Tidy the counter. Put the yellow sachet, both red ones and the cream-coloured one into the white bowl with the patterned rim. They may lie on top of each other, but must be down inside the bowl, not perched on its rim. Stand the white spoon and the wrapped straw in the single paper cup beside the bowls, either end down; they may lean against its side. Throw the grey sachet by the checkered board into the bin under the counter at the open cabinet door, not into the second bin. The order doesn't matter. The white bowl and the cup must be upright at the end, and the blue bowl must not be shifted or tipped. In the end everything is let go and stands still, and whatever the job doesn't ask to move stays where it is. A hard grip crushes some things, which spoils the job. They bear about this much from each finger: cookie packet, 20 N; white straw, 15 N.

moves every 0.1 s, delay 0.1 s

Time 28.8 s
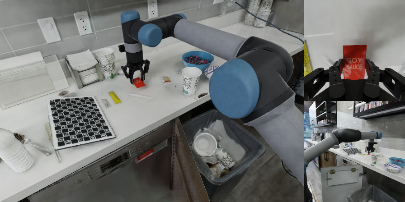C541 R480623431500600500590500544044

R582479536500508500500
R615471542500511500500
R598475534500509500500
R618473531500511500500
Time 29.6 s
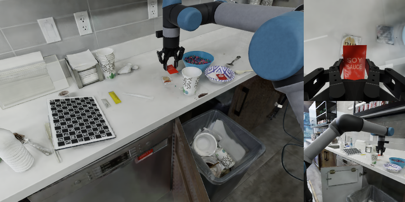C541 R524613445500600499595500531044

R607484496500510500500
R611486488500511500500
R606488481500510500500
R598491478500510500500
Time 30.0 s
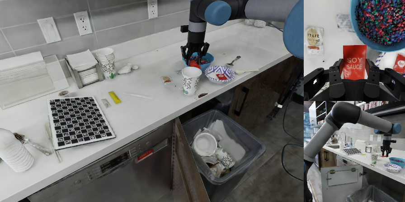C541 R552609445500600499598500522044

R579493479500508500500
R554495484501505500500
R532497489501503500500
R517497494
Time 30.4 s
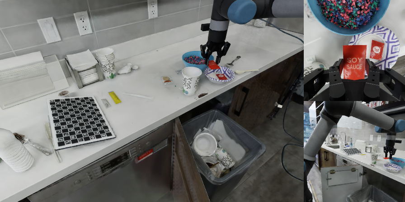C541 R572608440500600499599500515044

R509498497
R504498499
R503498499
R501498500
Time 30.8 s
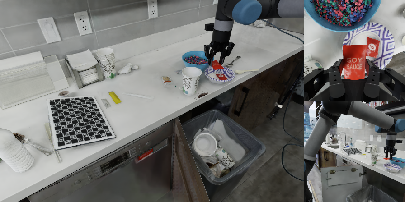C541 R575608439500600500599500515044

hold
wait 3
R506519506
R518553514
R524572517
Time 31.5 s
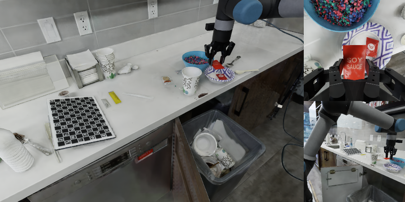C541 R575608439500600500599500515044

R522565515
R516549510
R509530505
R505518502
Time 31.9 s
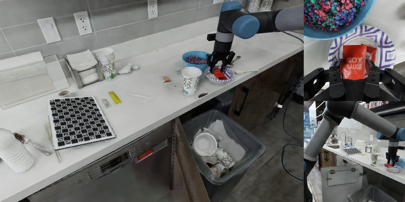C541 R580622443500600501599500514044

R502511500
R501507500
R500503499
hold
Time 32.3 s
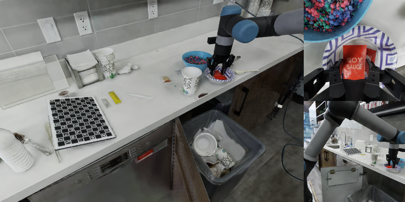C541 R581626444500600500599500515044

R499498499
R499498500
R499497500
R499497500
R499497500
R499497500
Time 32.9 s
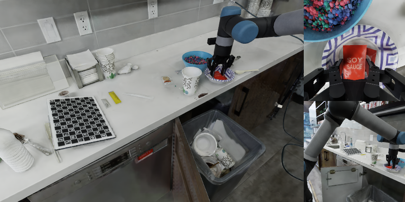C541 R581626443500600500599500515044

R499497501
R499498501
R499498501500500500509
R500498501500500500509
R500498500500500500509
R500499500500500500509
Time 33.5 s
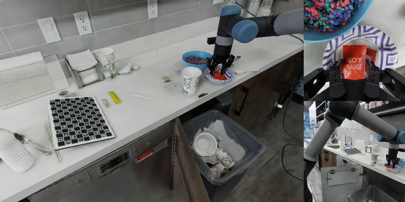C541 R581625443500600500599500515048

R500494500
R500489500
R499485497
R498482493
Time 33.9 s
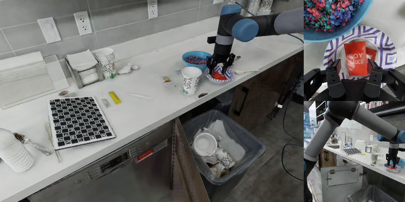C541 R581624443500600500599500515053

R497480490
R496480488
R495480487
R495481486
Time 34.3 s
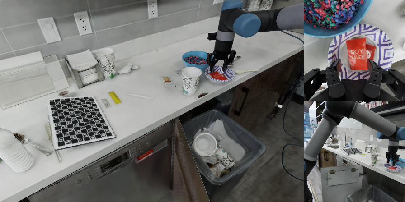C541 R580619442500600500599500515053

R495482485
R496484486
R497489489
R498494493
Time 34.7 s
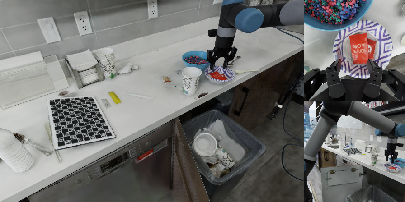C541 R579614439500600500599500515053

R499498495
R500501497
R500502497
R501502498
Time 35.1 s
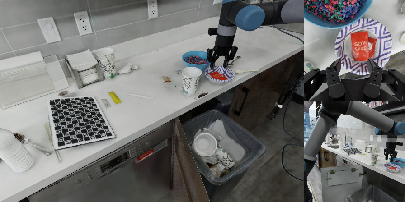C541 R579613438500600500599500515053

R501503498
R500502499
hold
hold
hold
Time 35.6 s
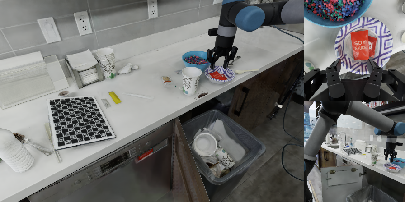C541 R579613437500600500599500515053

R493501503
R471502511
R440505520500501500500
R405508527
R374513528500502500500
R393512521
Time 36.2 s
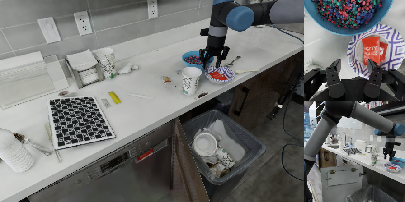C541 R567614441500600500599500514053

R381516514
R378519505500502500500
R380521499
R398519495
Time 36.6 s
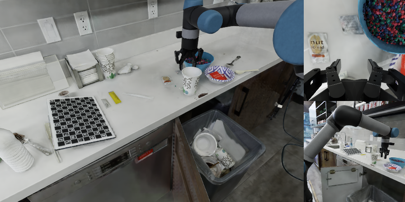C541 R539617445500600500599500513053

R428514495
R456510496
R476506498
R488504500
